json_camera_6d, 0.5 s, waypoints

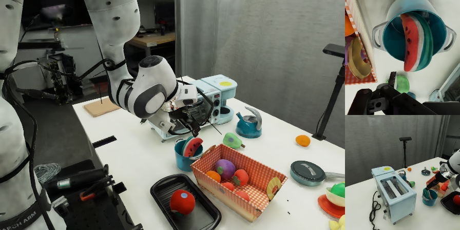R 61 60 872, 35 61 71, -63 -40 66, 88. Camera 637, -4 -87 -49
{"arm": {"position": [0.061, 0.060, 0.872], "rotation": [-0.689, 0.682, -0.247, -0.632, -0.398, 0.665], "gripper": 0.088}}

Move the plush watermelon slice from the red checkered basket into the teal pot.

{"arm": {"position": [0.047, 0.046, 0.846], "rotation": [-0.690, 0.668, -0.277, -0.641, -0.388, 0.662], "gripper": 0.088}}
